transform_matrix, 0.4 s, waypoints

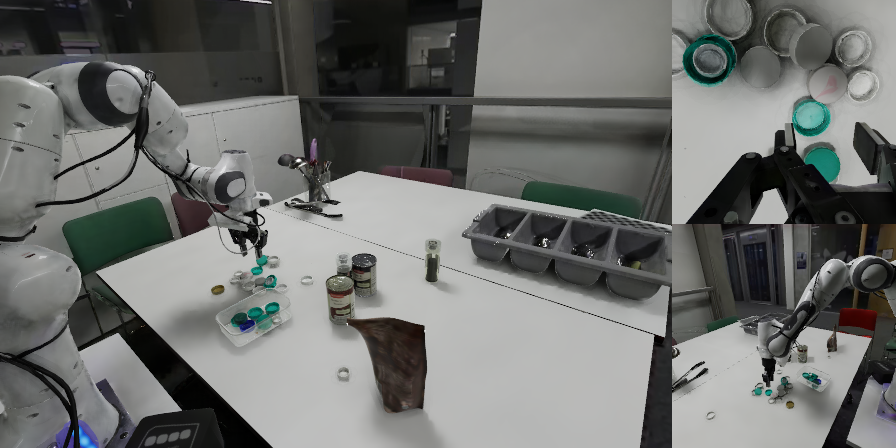R 569 255 79, 1 4 -100, -35 93 4, 50. Camera 29 -668 628, 65 64 -41, 68 -73 -6
matrix: -0.935 -0.355 0.012 0.569 -0.354 0.934 0.044 0.255 -0.027 0.037 -0.999 0.079; gripper: 0.050

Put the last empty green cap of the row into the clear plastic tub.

matrix: -0.933 -0.360 -0.008 0.578 -0.360 0.933 -0.005 0.260 0.009 -0.002 -1.000 0.016
